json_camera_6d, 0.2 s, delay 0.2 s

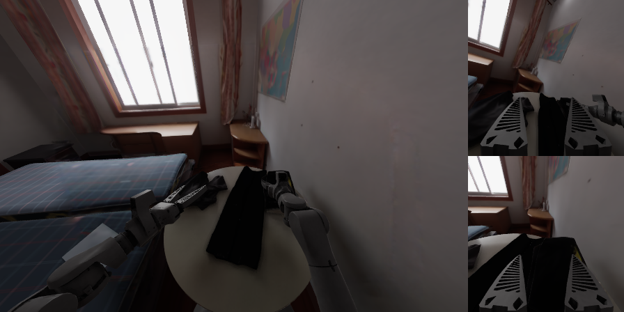R 229 149 755, 10 -8 99, 99 -2 -10, 119. L -169 136 550, 47 -36 81, 83 -12 -54, 119. Base. Camera 668, -2 -84 -54
{"right": {"position": [0.229, 0.149, 0.755], "rotation": [-0.032, -0.997, -0.077, 0.994, -0.024, -0.105], "gripper": 0.119}, "left": {"position": [-0.169, 0.136, 0.550], "rotation": [-0.293, -0.924, -0.245, 0.834, -0.122, -0.538], "gripper": 0.119}, "base": [0.000, 0.000, 0.000]}

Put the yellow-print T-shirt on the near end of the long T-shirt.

{"right": {"position": [0.217, 0.134, 0.774], "rotation": [-0.053, -0.995, -0.087, 0.992, -0.042, -0.118], "gripper": 0.119}, "left": {"position": [-0.169, 0.136, 0.550], "rotation": [-0.293, -0.924, -0.246, 0.835, -0.122, -0.537], "gripper": 0.119}, "base": [0.000, 0.000, 0.000]}
